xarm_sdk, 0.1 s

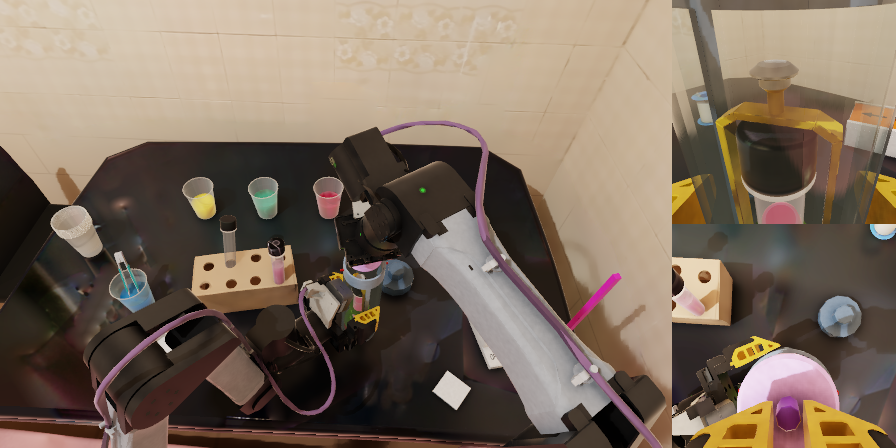R 328 -51 279, 47 13 -87, 28 -96 0, 11. L 327 -49 124, 66 -75 -1, -75 -66 0, 68. Camera -61 -31 788, 64 4 -77, 7 -100 0
right.set_servo_cartesian([327.7, -50.6, 278.5, 179.7, -29.5, 16.5])
right.set_gripper_position(100)
left.set_servo_cartesian([327.0, -49.0, 124.4, -167.0, -89.5, -61.7])
left.set_gripper_position(621)

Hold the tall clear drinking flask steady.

right.set_servo_cartesian([325.8, -51.5, 272.6, 179.8, -29.5, 16.4])
right.set_gripper_position(0)
left.set_servo_cartesian([327.1, -48.8, 124.4, -184.6, -89.5, -44.0])
left.set_gripper_position(246)
